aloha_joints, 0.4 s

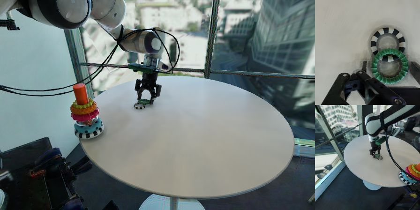R joints 12 57 8 -67 -7 102 5, 632 193 9, -35 -11 -93, -28 96 -1, 76. Camera 213 -453 415, 54 69 -48, 79 -61 0
[0.203, 0.997, 0.147, -1.163, -0.122, 1.788, 0.089, 0.87]

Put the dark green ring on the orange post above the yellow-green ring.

[0.206, 0.992, 0.148, -1.160, -0.123, 1.775, 0.085, 0.87]
